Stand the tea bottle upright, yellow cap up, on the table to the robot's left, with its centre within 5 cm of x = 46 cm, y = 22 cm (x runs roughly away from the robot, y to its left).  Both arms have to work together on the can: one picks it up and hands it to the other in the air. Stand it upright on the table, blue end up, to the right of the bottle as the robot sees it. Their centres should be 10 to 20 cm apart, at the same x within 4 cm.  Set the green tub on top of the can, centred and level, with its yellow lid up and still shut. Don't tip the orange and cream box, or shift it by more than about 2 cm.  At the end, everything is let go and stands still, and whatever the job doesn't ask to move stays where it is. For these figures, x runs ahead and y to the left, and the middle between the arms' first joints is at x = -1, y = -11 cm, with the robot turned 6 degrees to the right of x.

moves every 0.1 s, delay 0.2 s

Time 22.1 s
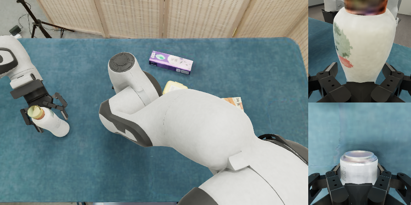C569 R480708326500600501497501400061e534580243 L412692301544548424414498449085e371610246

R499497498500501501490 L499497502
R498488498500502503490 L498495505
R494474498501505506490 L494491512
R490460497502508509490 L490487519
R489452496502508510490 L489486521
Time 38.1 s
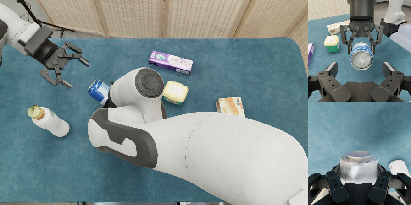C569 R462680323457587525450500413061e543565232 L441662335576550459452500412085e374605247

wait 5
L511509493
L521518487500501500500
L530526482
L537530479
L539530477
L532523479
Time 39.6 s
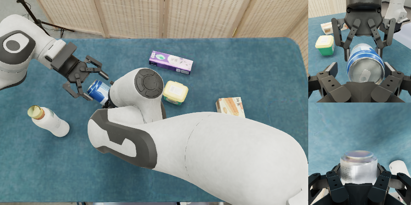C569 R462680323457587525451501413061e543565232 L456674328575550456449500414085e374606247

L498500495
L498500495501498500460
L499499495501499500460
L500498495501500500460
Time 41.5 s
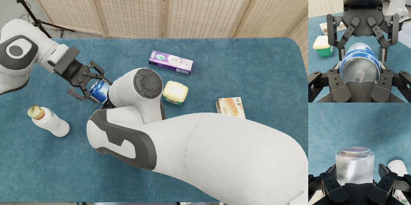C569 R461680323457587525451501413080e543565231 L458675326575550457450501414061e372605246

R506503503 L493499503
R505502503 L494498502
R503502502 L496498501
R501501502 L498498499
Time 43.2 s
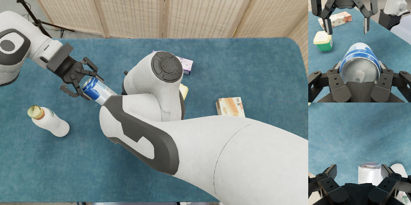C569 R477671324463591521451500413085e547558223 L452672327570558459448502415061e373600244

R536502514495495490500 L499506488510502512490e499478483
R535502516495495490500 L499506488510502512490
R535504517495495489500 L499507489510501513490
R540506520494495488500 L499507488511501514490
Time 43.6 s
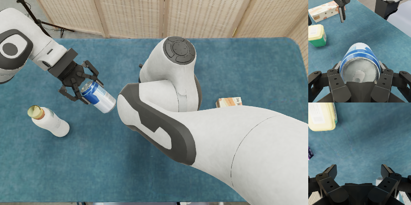C569 R492672327473595515454501411085e549558223 L451673324560570461444503418061e374593240

R532507518495496490500 L500505490510500512490
R532511520495496490500 L499504489510500513490
R532515520495496490500 L499504489511500515490
R536518521494495488500 L498505488512500516490
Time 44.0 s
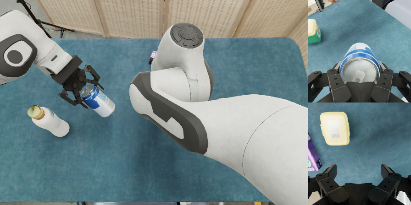C569 R503673330483598510457502410085e550559225 L451675321552578465440504420061e375588237

R527514518495496491500 L499503491510500513490
R524521518496496492500 L499503490510500513490
R522527517496496492500 L498504491512500514490
R524533517496496492500 L498504491513500515490
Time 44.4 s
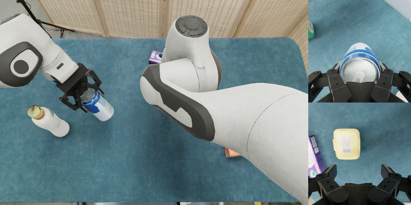C569 R514677333491599505459501409085e552562229 L450676317542586470437504422061e377581233

R521533516496496493500 L498504487515501518490
R518530515497497494500 L497505484517502521490
R511520513498497495500 L496508482518503523490
R505511510499497496500 L496510481519503523490
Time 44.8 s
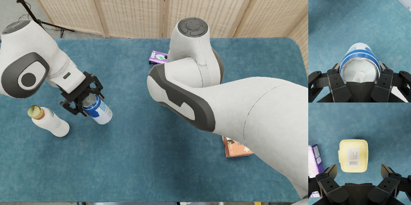C569 R521685336496600502460500408085e552566234 L450678314530593478434503425061e380575229

R501503509499497497500 L495517484516502519490
R500500508499497497500 L495521488513501515490
R501499507499497498500 L495522493510500511490
R502501506499497498500 L496519498509500507490
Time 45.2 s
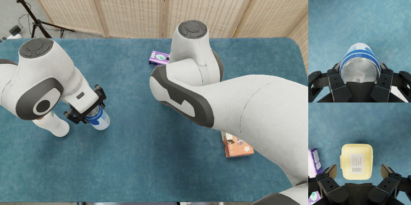C569 R522689337498600501461500408085e552569237 L449681309511599490430500428061e388565223

R501502505 L499516502508499505490
R501503504 L502513504507499503490
R500502502 L505510505507499502490
L506509506506499501490
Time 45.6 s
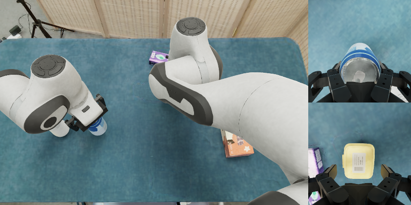C569 R523688338500600500462500407085e552569237 L446687305502600494430498429061e393562222

L506509506506499501490
L506509506506499501490
L506507506506499501490
L507504506505499500490
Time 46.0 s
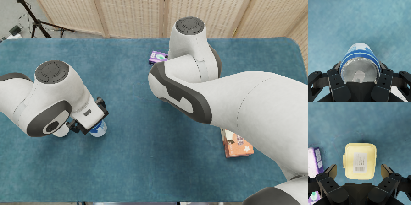C569 R523689339500600500463500407085e552570238 L446690305501600496429498429061e394562223

L507501506505500500490
L507499507505500500490
L507499507505499500490
L507499507505499500490
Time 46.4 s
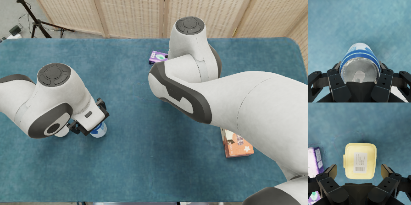C569 R523689339500600500463500407085e552570238 L446692304500600496429497429061e395562224

L506500505504499500490
L504500503
L502500501
hold
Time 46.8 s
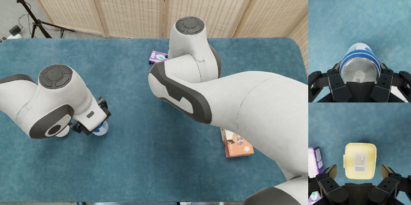C569 R523689339500600500463500407085e552570238 L447691306500600500430500429061e395562224

hold
hold
hold
hold
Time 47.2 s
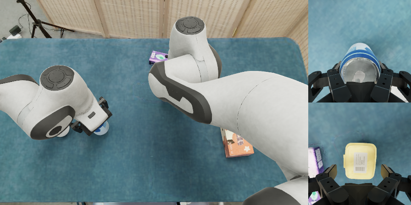C569 R523689339500600500463500407085e552570238 L448691306500600500430500429061e396561224

hold
R500501498
hold
hold
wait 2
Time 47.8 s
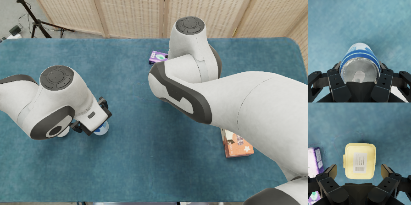C569 R523689339500600500463500407085e552570238 L448691306500600500430500429061e396561224

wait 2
R500515502501502500500 L500505500
R501530503501504500500 L500509500
R501533504501504500500 L500510500
R499539506501504500500 L502512500499500499490
R498541508501503500500 L504513500
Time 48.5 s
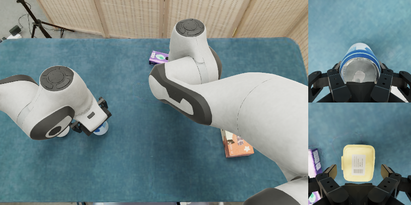C569 R523691338500600499463499407085e552570239 L447692306500600501430500429061e396561225

R497535508500503501500 L505511500
R497529508498502501500 L505509501
R497520509497502502500 L505506502
R496513511497502502500 L504504502
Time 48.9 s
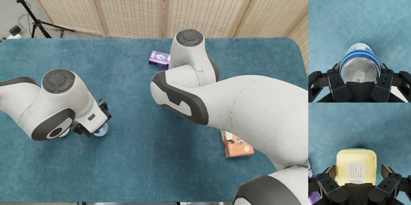C569 R524700336499600497461497408085e552574242 L447695306499600500430500429061e396562226

R496509512497502502500 L504504502
R496507511498502502500 L504504502
R496506510498501502460 L504504502499500498524
R496506509498501502460 L503504502499500498524
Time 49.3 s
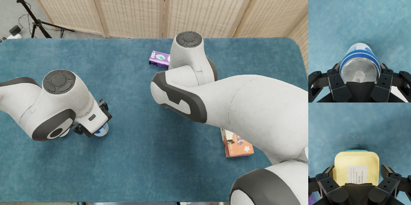C569 R524703336499600495461495408085e552576244 L447696306500600500430500429061e396562227

R496507508498501502460 L503504501499500498524
R496506508499501502460 L503503501499500498517
R496506506499501502460 L502503500499500499509
R497503505500500502460 L501502500
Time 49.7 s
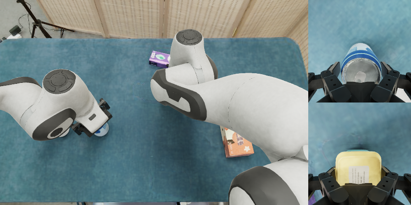C569 R524703337499600494460494409069e552577244 L447696306500600500430500429080e396563227

R498502504500500501460
R499502502500500501460
R500502500
R500502499
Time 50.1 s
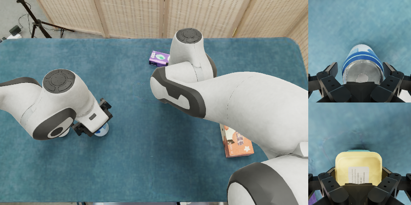C569 R523704339498600494459493409068e552578246 L448697306502600500430501429085e394564228

R500502499
R500502499
R500502499
R499495498 L499496499
R498487498 L499492499
R492469495500501500490 L499477499
R486451492501503499490 L498463499
R472441484501506498490 L493453508
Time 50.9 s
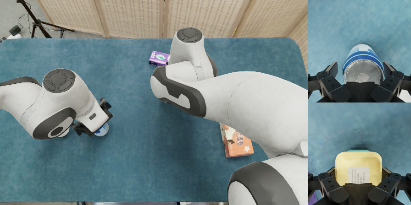C569 R522704339497600494459493409068e552578245 L448696307502600500430501429085e394564228

R460437477502509497490 L487450517
R455445472502510497490 L482462528
R455456468502511496490 L482473535
R460465466501511496490 L483483538
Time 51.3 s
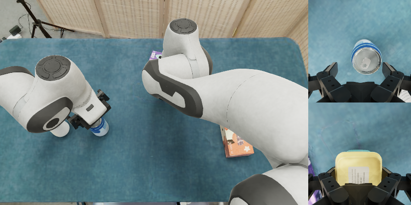C569 R513692338495600494456493410068e550574242 L447684311500600501431501428085e394562223

R477475473501509496490 L490491527498502498500
R479476475501509496490 L493493529497502497500
R478474476502510496490 L494494532497503497500
R472471474502511497490 L491493539497503496500
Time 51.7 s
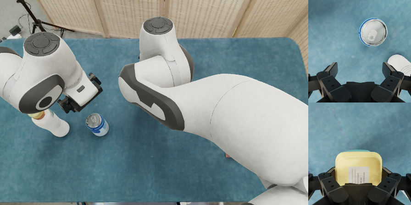C569 R499685332496600495451493413068e545569237 L441679322498600503431501427085e394563225

R478473476502509497490 L494495531497503496500
R476471475502509497490 L494495533497502496500
R475471474502510496490 L493495535497502496500
R471470473502511496490 L491494541497503496500
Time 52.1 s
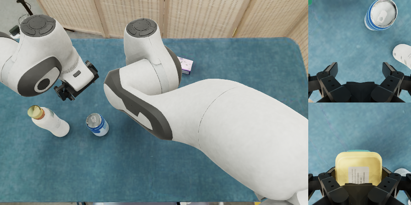C569 R490681328496600496445494417068e542567234 L438677332498600502431500427085e394566231

R478474477502509497490 L494495534498503496500
R476474477502509497490 L493496536498503496500
R475475477502510497490 L492496538498503496500
R470474475502511497490 L489495544498503497500
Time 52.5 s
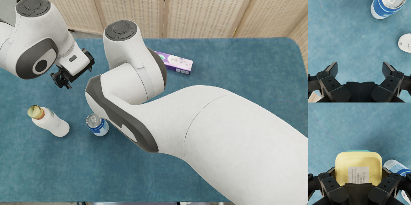C569 R480676323496600497440495420068e539565231 L434675342498600502432500427085e393570237

R477477479502509497490 L492496535498503497500
R474480479502509497490 L492496537499504497500e496528525
R471484480502510497490 L492496538499504497500e497530526
R467486479503511496490 L489496543499504497500
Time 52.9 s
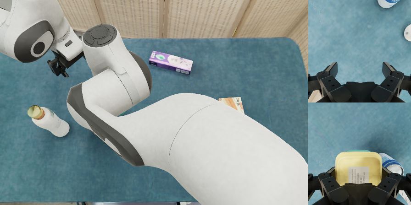C569 R470673317497600497435496424068e536564228 L431673352498600501432499426085e394576243

R474487484503509496490 L492498535499503496500
R475492486503508496490 L495499528499503496500
R480496490503507496490 L498500520499504497500
R483499493503507496490 L498499516499504497500
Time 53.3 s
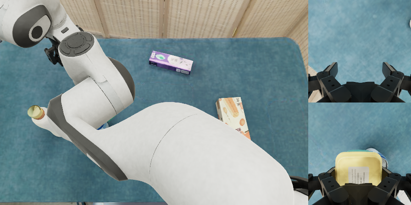C569 R460672311497600497430496429068e532564227 L428671362499600501432500427085e394582249

R484500495503506496490 L498498513499504498500
R486499497503506497490 L498498511499504498500
R489497498504505497490 L499498510499504498500
R491496500504504497490 L499499508500504498500
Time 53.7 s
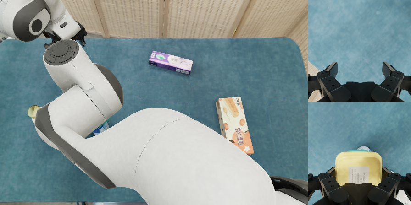C569 R454673307497600497427496431068e530565227 L427672366500600500432500427085e395585252

R493496501504504497490 L500499506500504498500
R493497502504504497490 L500499504500504498500
R494498502504503497490 L500499503500504498500
R494498501504503497490 L500499503500504498500
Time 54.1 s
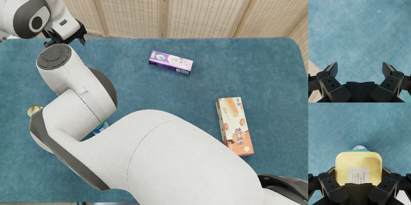C569 R451675306498600496426496433068e528566227 L427671367500600500432500427085e395586253

R496497502504503497490 L500499503500504498500
R497495503505503497490 L501499502500503498500
R499493505505503497490 L501499502
R500493505505503498490 L502499500
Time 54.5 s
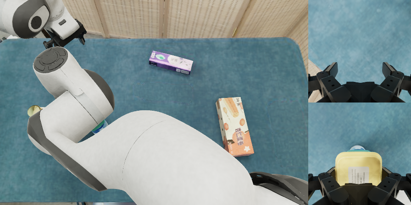C569 R449676305498600496426496433068e527567228 L426671368500600500431500428085e395586253

R501493505504503498490 L503499500
R501493505504503498490 L503499499
R501493504504502498490 L503499499
R501494502503501498490 L502499498
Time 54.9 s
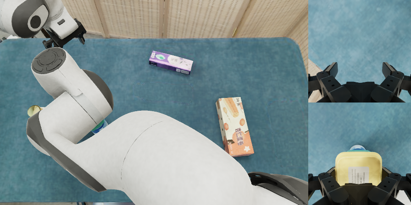C569 R449676305499600497425497434068e527567228 L426671368501600500429501429085e395587254

R501496500 L501499499
R502497499
R503497499
R503498499
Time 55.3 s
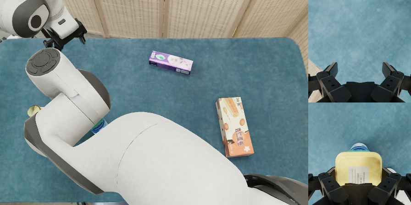C569 R448675306500600500424500435068e526567227 L427671368501600500429501429085e395587254

R503499499
R502500498
R502501497
R502501497
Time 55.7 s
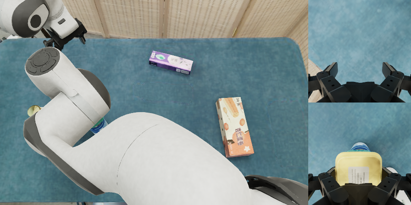C569 R448674307500600501424501435068e526567227 L427671368501600500430501429085e395587254

R502501497
R502500497
R501500498
hold
hold
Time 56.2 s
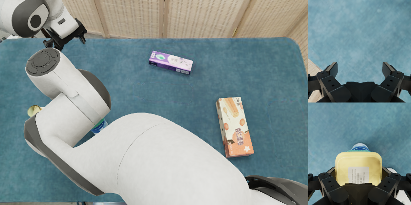C569 R449675306501600500424501435068e526567227 L427671368501600500430501429085e395587254

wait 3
R499502500
R497503501
R497505501
R497506501
R497506501
R497506502
R496505502
R496505503
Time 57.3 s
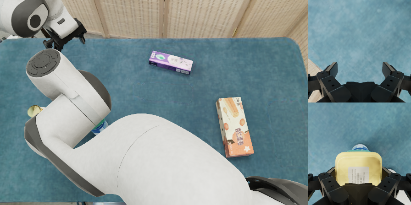C569 R449675305501600500424501435068e526567226 L427671368502600500430501429085e395587254

R496505503500500501517
R496505503500500501517
R496505503500500501517
R496505503500500501510
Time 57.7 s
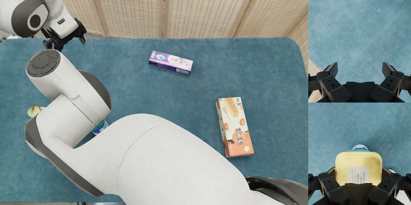C569 R449675305501600500424501435071e526567227 L427671368502600500430501429085e395587254

R496504503
R496503503
R497502503
R497500502
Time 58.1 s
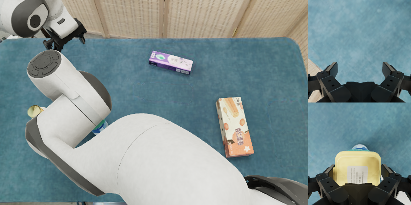C569 R449676305501600500424501435085e526567227 L427671368502600500430501429085e395587254

R498499502
R499498501
hold
hold
